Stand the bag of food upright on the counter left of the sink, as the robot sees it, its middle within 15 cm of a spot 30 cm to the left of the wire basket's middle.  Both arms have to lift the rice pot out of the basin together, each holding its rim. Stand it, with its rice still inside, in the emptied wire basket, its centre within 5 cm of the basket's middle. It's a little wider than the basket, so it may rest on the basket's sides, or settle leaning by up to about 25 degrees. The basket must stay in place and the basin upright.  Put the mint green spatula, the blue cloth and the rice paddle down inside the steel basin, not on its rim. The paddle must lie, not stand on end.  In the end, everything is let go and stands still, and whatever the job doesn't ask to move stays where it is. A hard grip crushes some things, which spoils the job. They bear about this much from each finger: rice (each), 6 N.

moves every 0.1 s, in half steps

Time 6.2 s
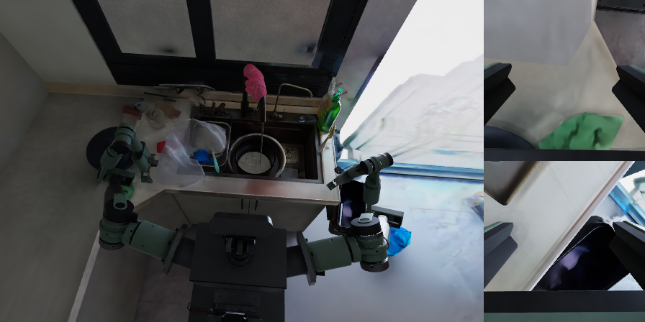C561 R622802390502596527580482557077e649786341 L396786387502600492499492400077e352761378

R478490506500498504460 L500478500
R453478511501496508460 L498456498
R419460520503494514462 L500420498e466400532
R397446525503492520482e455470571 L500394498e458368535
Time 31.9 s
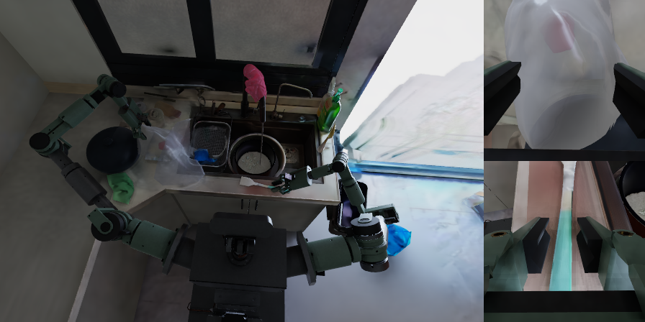C561 R542803380427568500515516598027e648790336 L387769436517598499490501401071e332692372

R500500500500500500505 L500500500500500500509
hold
hold
hold
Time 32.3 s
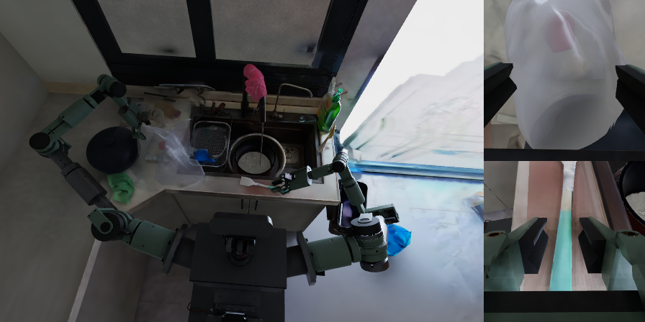C561 R542803380427568500515516598028e648790336 L386769436517598499490501400076e332692372

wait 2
R510476501
R518454505
R526448530501518492500 L500478500
R530450554501538486500 L500456500
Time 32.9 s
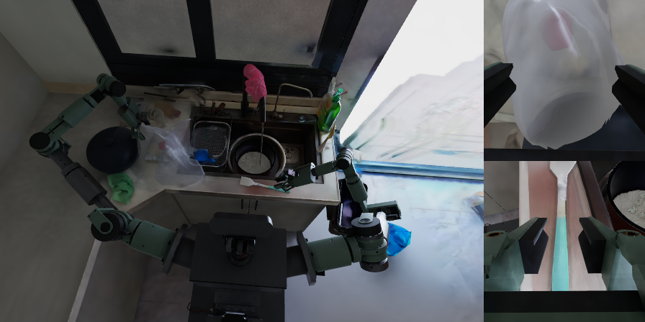C561 R546795383429570506525516596028e649786341 L386767436517599498490500400076e333691372

R523478575503552482500 L502432500
R516508585503562480500 L502416500
R510522586502566478500 L534426496504500502500
R508522586502566478500e418498558 L566442491506498504500
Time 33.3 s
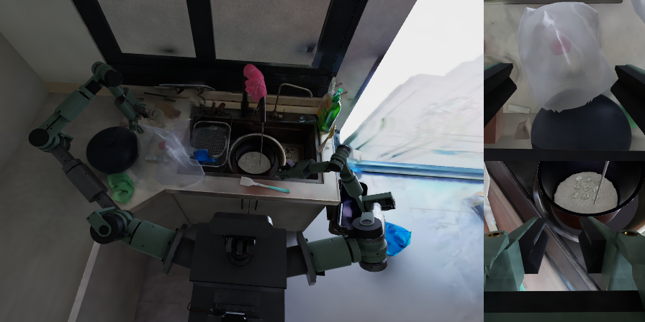C561 R550796401452580536568509573028e642783351 L390752435516599500491502400076e336686373

R506524580505566484500e411510540 L593476488507500508500
R503530574509568489500 L611502484509502509500
R498542562516566493500 L617512482509502509500
R496548556520566497500 L617512484509500509500
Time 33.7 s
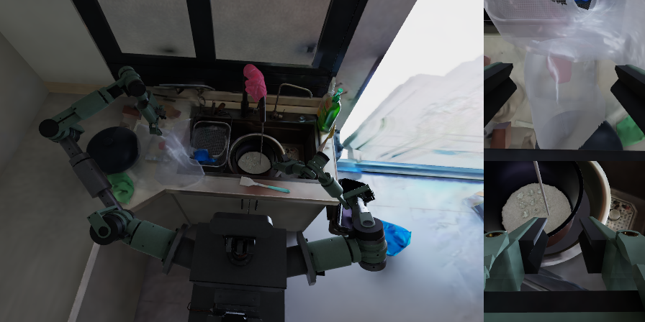C561 R551804417482578560595499530028e624787355 L413752432510599506492506401076e347681380

R495548542518556501500 L617512484509500509500
R494544530518548503500 L617514484509502509500
R495534520514534503500 L617516484509502509500
R495524512510520501500 L617518482509500509500
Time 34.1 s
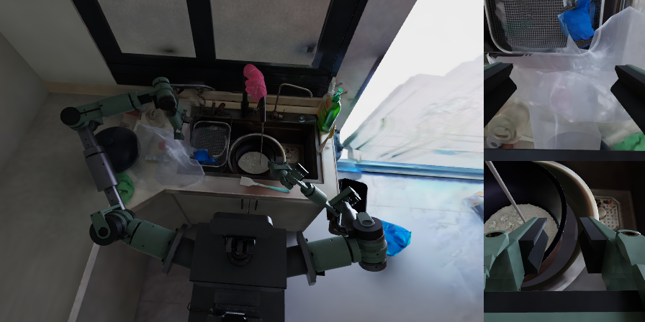C561 R550812423501571571600499499028e613794350 L438755428503599512492512401076e364676388

R498510506506510500500 L595548485507502510500
L574576491507502510500
L536598498505500508500
L510608501504500506500
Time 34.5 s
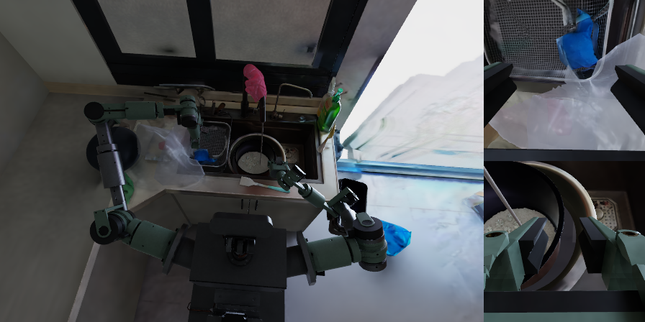C561 R550813423504569572600499496028e612794349 L451768427498599516491516402076e379677393

L496612504
L496612502502500504500
L496598502
L498584500502502504500
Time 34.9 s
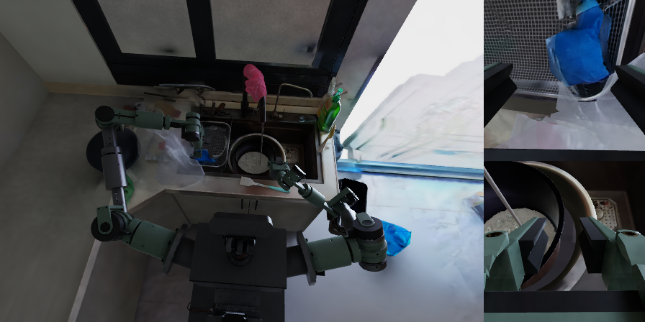C561 R550813423504569572600499496028e612794349 L450792428495598519491518402076e381688398

L500560500
L500542498
L500520500
L500504500
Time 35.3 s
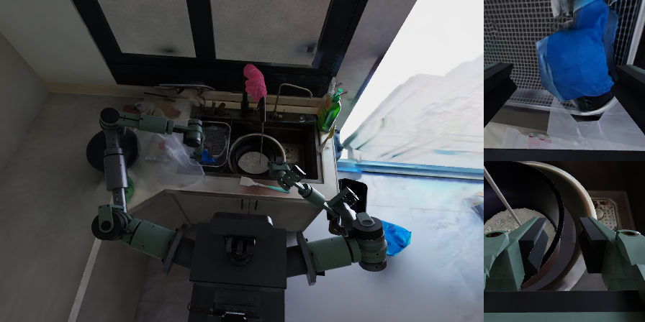C561 R550813423504569572600499496028e612794349 L450799428495598519491519402076e382692399

hold
hold
L502516500
L502530500500498498500
L502538498
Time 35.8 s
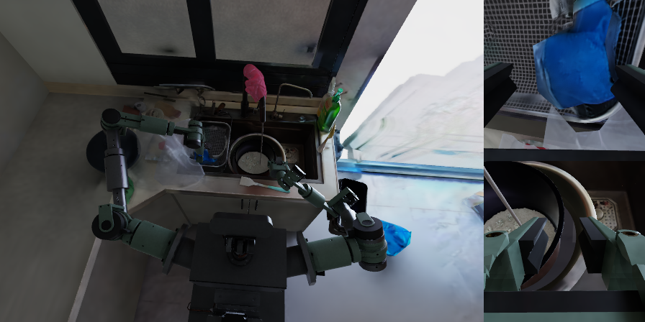C561 R550813423504569572600499496028e612794349 L450803428495598519492519402076e383694400

L502536498500498500500
L502532496
L502528496
L500524496
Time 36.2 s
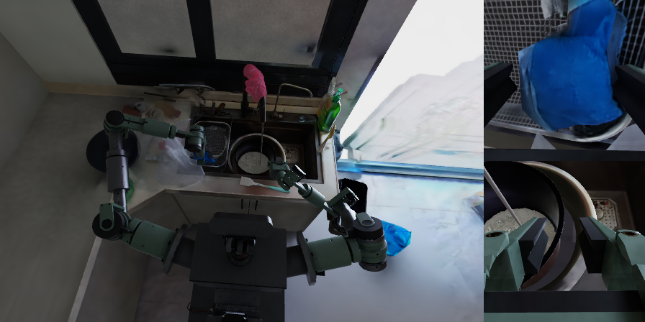C561 R550813423504569572600499496028e612794349 L451809428495598519492519402076e384698401

L502522494
L500512496
hold
hold
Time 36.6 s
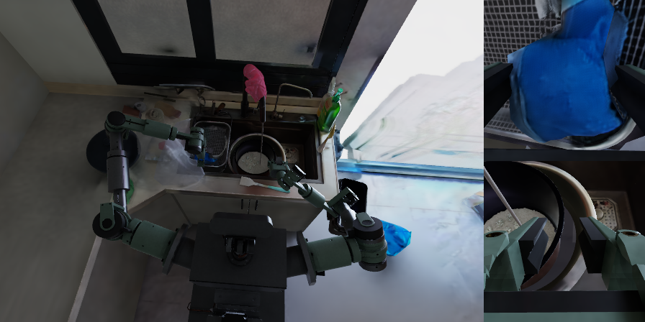C561 R550813423504569572600499496028e612794349 L451811427495598519492519402076e384699401

hold
L500500500500500500495
L500500500500500500495
L502500500500500500490
L500500500500500500490
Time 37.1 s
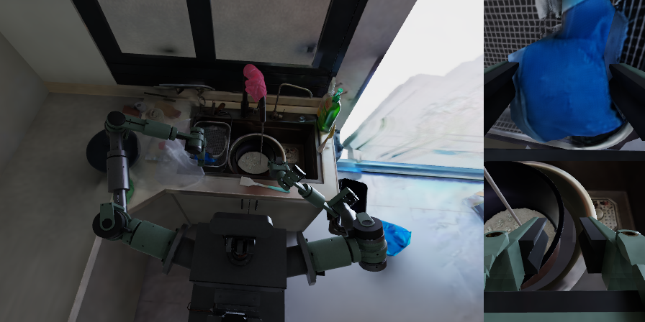C561 R550813423504569572600499496028e612794349 L451811427495598519492519402067e384699401

L500500500500500500490
L500500500500500500490
L500500500500500500495
L500500500500500500495
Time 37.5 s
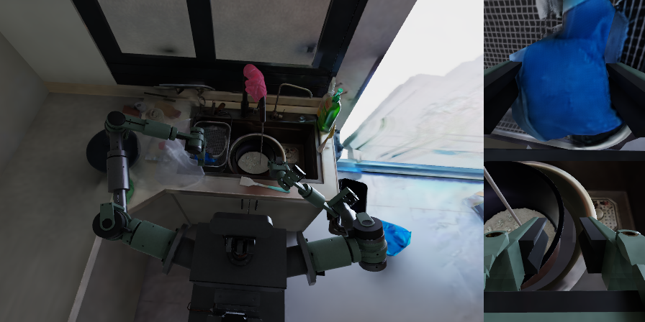C561 R550813423504569572600499496028e612794349 L451811427495598519492519402065e384699401

L500500500500500500495
L500500500500500500505
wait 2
L500480500
L502460498
L502434498
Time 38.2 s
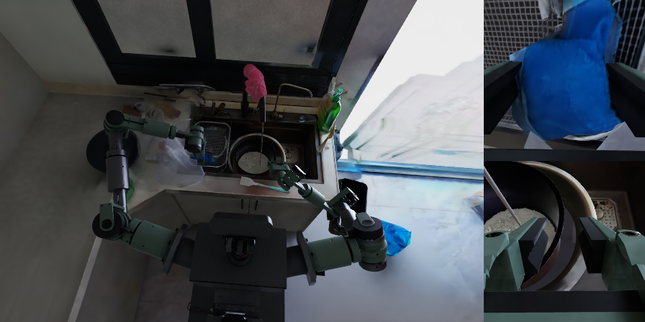C561 R550813423504569572600499496028e612794349 L451806426495598519492518402065e384696400

L504418500
L515416483
L524420466
L538452435
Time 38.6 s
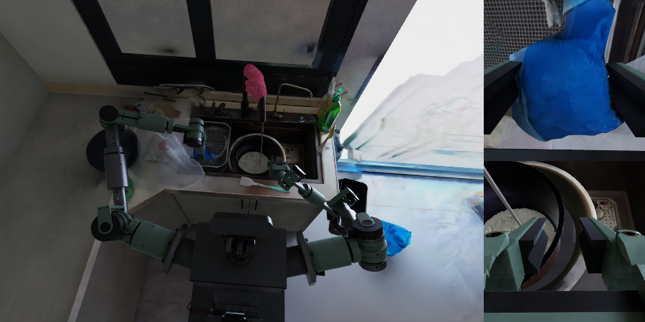C561 R550813423504569572600499496028e612794349 L454790421495598519493519402065e385687398

L552482410
L559496400
L559498400500504500500
L557500400
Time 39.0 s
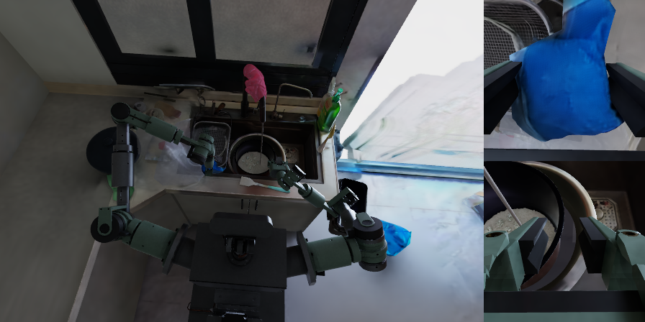C561 R550813423504569572600499496028e612794349 L466789400495598519493518402065e398683398

L555502402
L541522427
L529542452500504502500e553536506
L514542477e529544512
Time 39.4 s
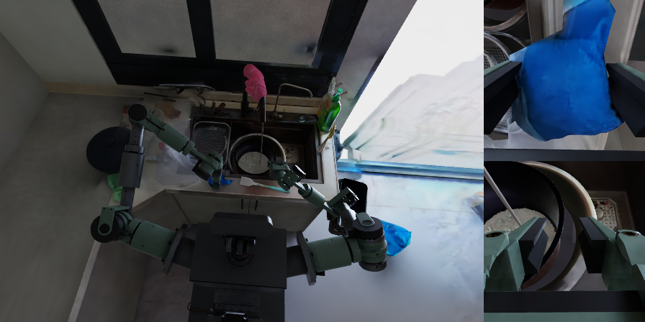C561 R550813423504569572600499496028e612794349 L474794386495598519491518402065e411685398

L505536490
L500520498
L500506500
hold
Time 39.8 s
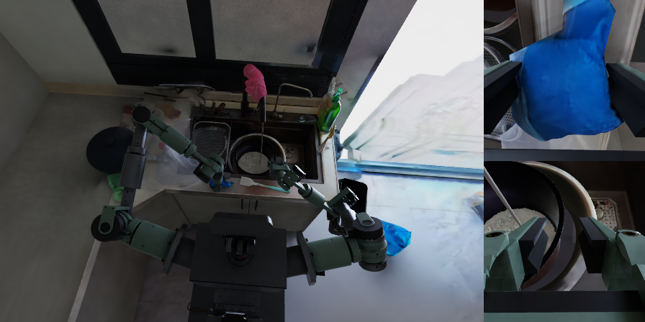C561 R550813423504569572600499496028e612794349 L474797386495598519491519402065e412688399

hold
L498500498500500500514
L500500498500500500511
L500500500500500500509
hold
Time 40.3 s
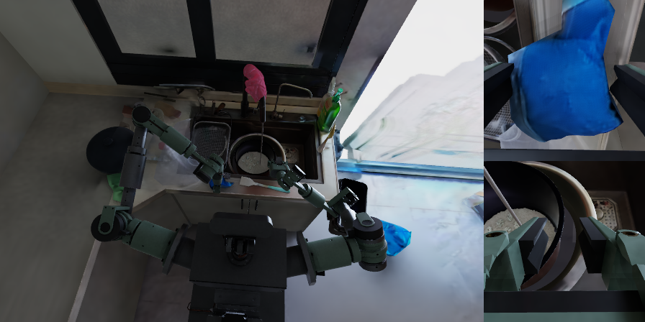C561 R550813423504569572600499496028e612794349 L474798386495598519491519402075e412688399

hold
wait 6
L500476498
L500454496
L506434504498504500500
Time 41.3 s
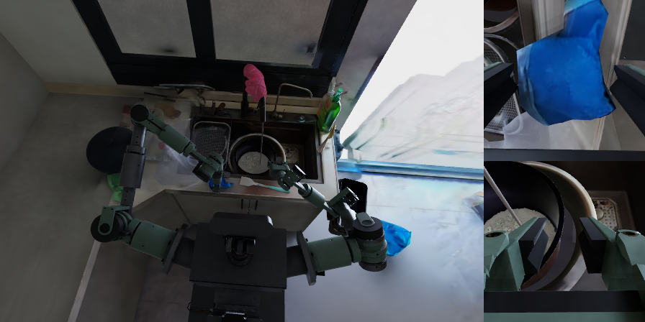C561 R550813423504569572600499496028e612794349 L474792385495598518490518402075e412686398

L513422511498510500500
L540456551494526498500
L562498588490542501500e503540514
L567522598488546501500e521560517
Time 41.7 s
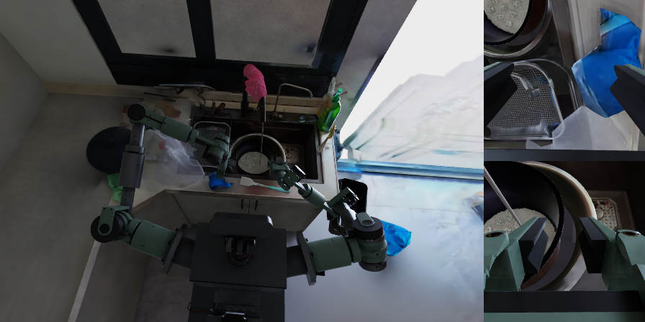C561 R550813423504569572600499496028e612794349 L484785399498599515466513407075e411686398

L566530592486546501500
L560548578486544501500
L552566563488546503500
L539576543490540503500
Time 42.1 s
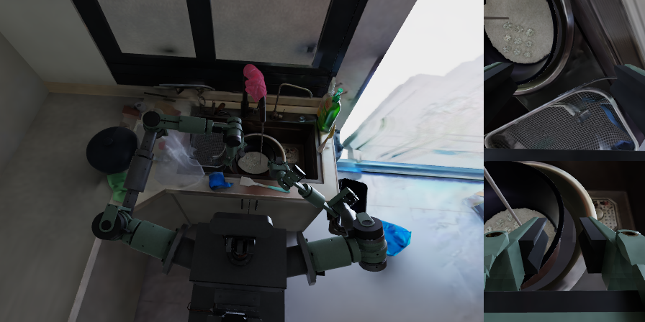C561 R550813423504569572600499496028e612794349 L496795415500600506435505424075e420698400

L530576530490534501500
L521558519492524501500
L515540511494514500500
L506520504498508500500
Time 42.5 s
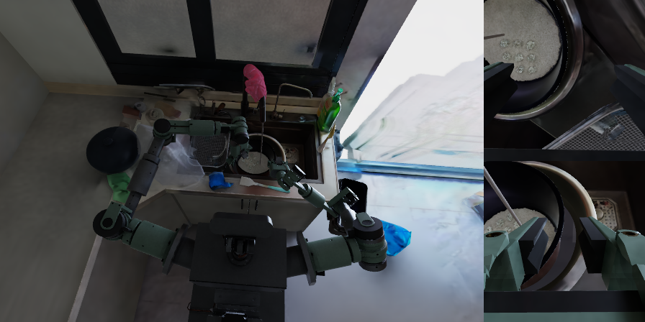C561 R550813423504569572600499496028e612794349 L500806419501600501424501436075e426707399

L500506500
hold
hold
hold
R501508510 L500500500500500500495
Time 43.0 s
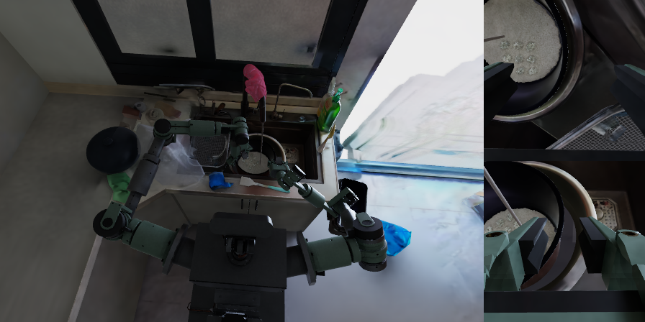C561 R550813423504569572600499496028e612794349 L500806418501600501423501436075e426708399

R499518518 L500500500500500500495
R500528526 L500500500500500500495
R500532532 L500500500500500500490
R500534534 L500522500500500500490
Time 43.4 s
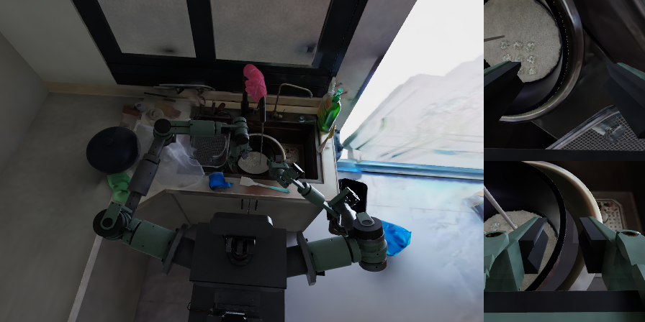C561 R550819429503569572600499496028e613795349 L500807418501600501423501436063e426708399

R498534534 L500544500500500500490
R500534532 L500560500500500500490
R500532532 L500570500500500500490
R500526526 L500570500498500500490
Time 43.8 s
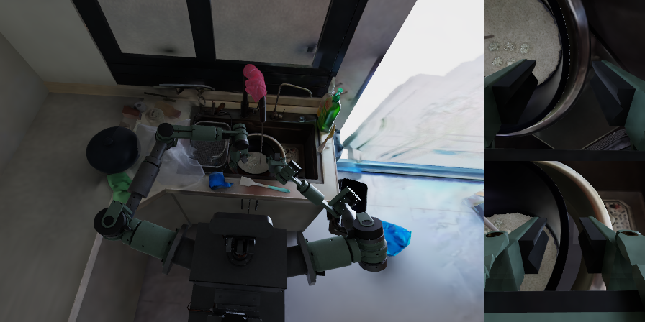C561 R550826436504569572600499496028e614795348 L500819419501600501423501436045e427715399

R499520520 L500566498498500500490
R501516516 L500552498500500500490
R501514514 L500538498500500500490
R501512512 L500528500
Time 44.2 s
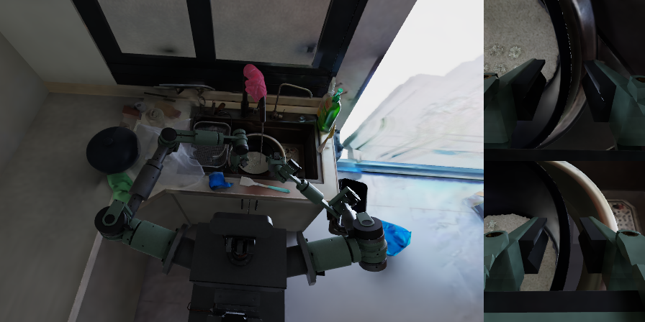C561 R550829439504569572600499496028e614795348 L500829419501600501424501436032e428721399

R501510510 L500524500
R500506506 L500516500
L500504500
hold
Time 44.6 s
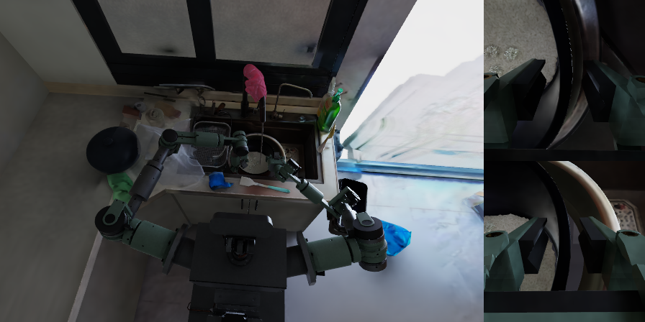C561 R550830440504569572600499496028e614795348 L500831419501600501424501436032e429723398

hold
R500500500500500500471 L500500500500500500468
R500500500500500500471 L500500500500500500468
R500500500500500500482 L500500500500500500481
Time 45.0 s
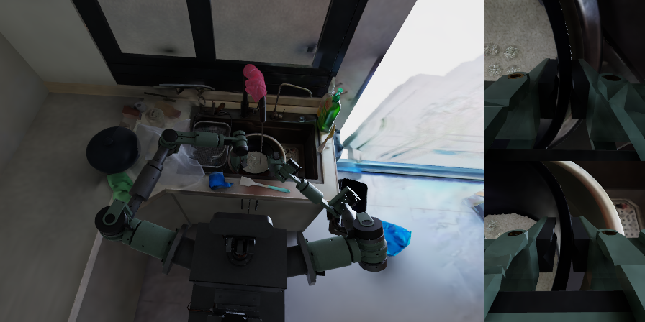C561 R550830440503569572600500496012e614795349 L500831419501600501424501435009e429723398

R500500500500500500489 L500500500500502500492
R500500500500500500489 L500502500500502500492
R500500500500500500489 L500500500500502500492
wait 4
R500476500 L502476500
R500452500 L500454498
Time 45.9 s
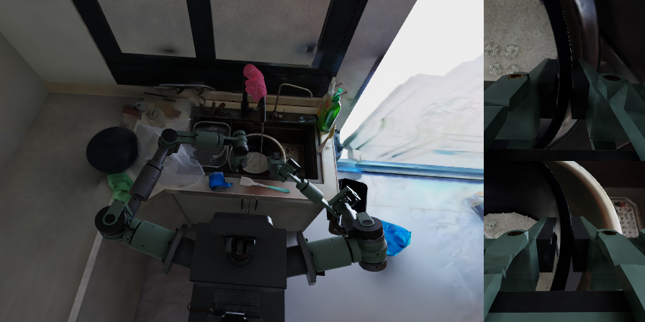C561 R550828439503571571600499496012e614794350 L500829419501600501423501436009e428721399

R500426502 L500428498
R500408504 L500410502
R500400502 L500402500
R500400500 L500400496
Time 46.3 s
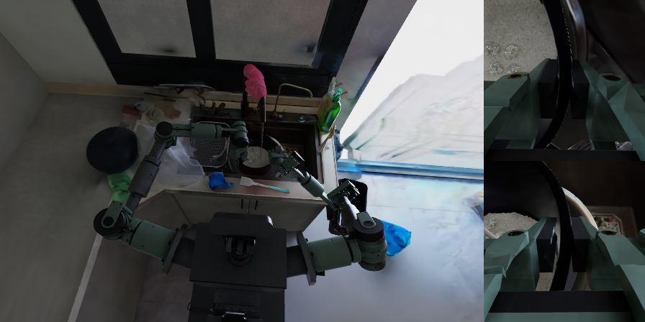C561 R550813439503571571600499497012e611789356 L499814419501600501423501436009e426712400

R500398498 L500400494
R500396496 L501398492
R497396492e454464535 L501396488
R497394488e448462532 L499396484
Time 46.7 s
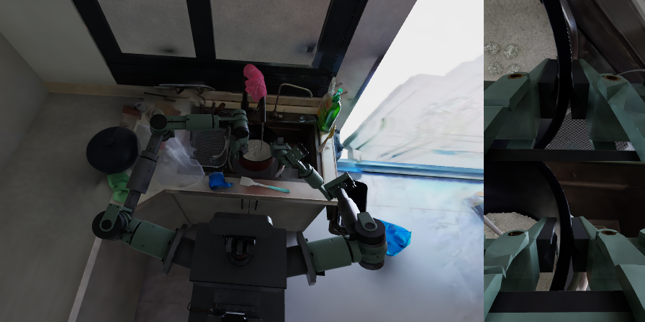C561 R550789437503571571600498497012e604780366 L499790417501600501424501436009e425699399

R497402486 L499404484
R497406490 L501410486
R498430494 L501432490
R498452496e462486507 L500454494
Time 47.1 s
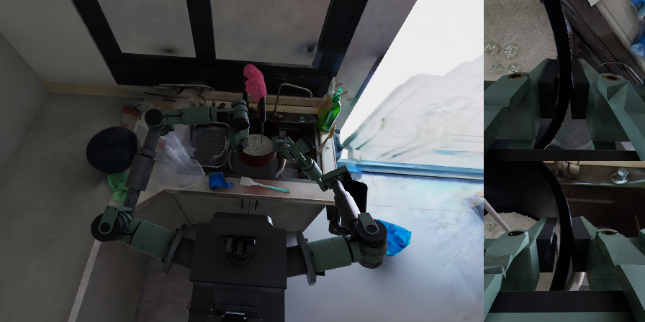C561 R550773435504571571600498497012e597772372 L499774414501600501424501435009e424690397

R498476498e472500496 L500478496
R500492500 L500492498
hold
hold
R478498504 L480500497
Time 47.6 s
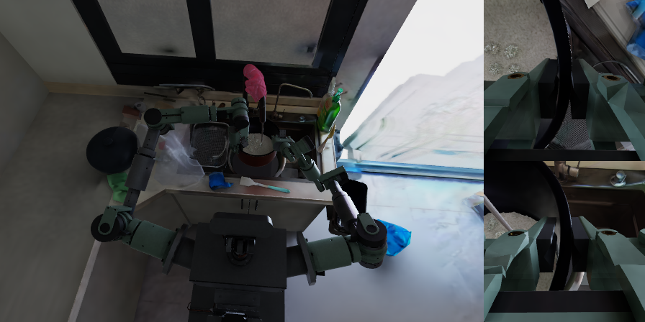C561 R549771434503571571600498497012e593772371 L498772414500600501424501435009e422688397

R456498503 L458500497
R426498503 L428500499500500502492
R404498503502498502490e412500478 L406500500
R396496501e406500472 L396500497502500500492
